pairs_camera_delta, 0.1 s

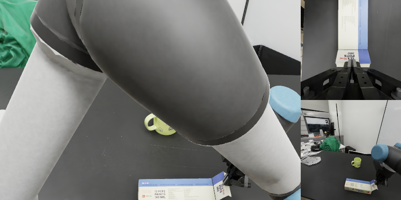R 203 205 823, -22 70 68, -1 -70 71, 1. Camera 821, 0 -71 -70

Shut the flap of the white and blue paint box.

position x=+7 y=+6 z=+8 rotation rx=+0.0 ry=+0.1 rz=-0.2 grip=-1
